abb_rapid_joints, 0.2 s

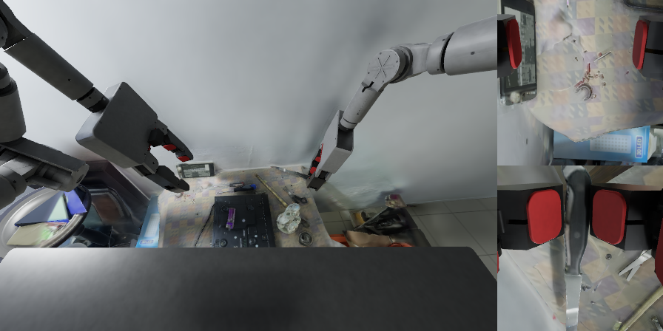R joints 26 78 118 68 -35 56 135, 522 -272 41, 2 3 -100, -93 36 -1, 3. L joints -154 -79 126 -113 -74 124 6, 476 213 161, 8 -31 -95, -100 -3 -8, 106. Torso joints 387. Base. Head 0 52. Camera 139 -1 638, 61 -1 -79, -1 -100 1
T_ROB_R: MoveAbsJ [26.1,78.4,118.1,67.8,-35.1,55.8,134.8], vmax, fine, tool0;
T_ROB_R: g_MoveTo 2.9;
T_ROB_L: MoveAbsJ [-154.1,-79.0,126.1,-112.9,-74.1,123.8,5.7], vmax, fine, tool0;
T_ROB_L: g_MoveTo 106.0;
Set_torso [386.5];
Set_base [0.0,0.0,0.0];
Set_head [0.0,51.9];

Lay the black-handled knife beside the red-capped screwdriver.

T_ROB_R: MoveAbsJ [27.5,78.1,118.5,68.8,-35.5,55.8,134.4], vmax, fine, tool0;
T_ROB_R: g_MoveTo 0.0;
Set_head [0.0,51.8];
